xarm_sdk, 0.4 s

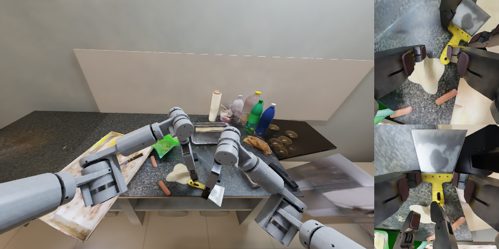R 439 -144 12, 5 6 -100, -89 45 -2, 89. L 507 -71 48, 3 -24 -97, -99 -10 0, 70. Base. Camera 61 1 760, 80 -2 -60, 0 -100 4
right.set_servo_cartesian([438.8, -143.7, 12.4, -178.9, 4.4, -116.7])
right.set_gripper_position(752)
left.set_servo_cartesian([507.1, -70.6, 48.3, -179.8, -13.9, -84.1])
left.set_gripper_position(584)
base.move(0.0, 0.0, 0.0)

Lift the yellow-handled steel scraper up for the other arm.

right.set_servo_cartesian([438.6, -144.4, 11.9, -179.0, 4.4, -116.6])
right.set_gripper_position(651)
left.set_servo_cartesian([507.2, -70.7, 48.4, -179.8, -14.0, -84.2])
left.set_gripper_position(575)
